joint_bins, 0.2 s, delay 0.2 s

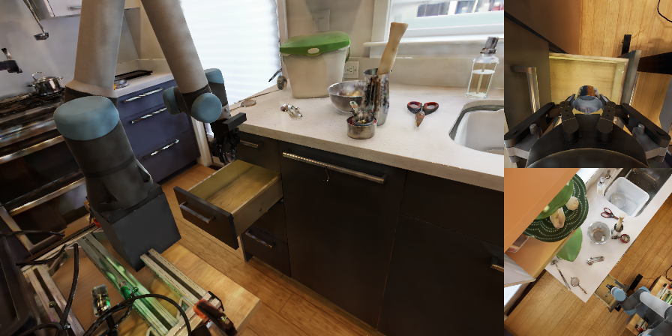R joints -195 -62 143 -173 -89 71, 387 37 -80, 2 0 -100, -100 -6 -2, 48. Camera -165 -643 369, 60 62 -51, 65 -74 -13

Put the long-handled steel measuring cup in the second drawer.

125 163 122 96 130 128 25
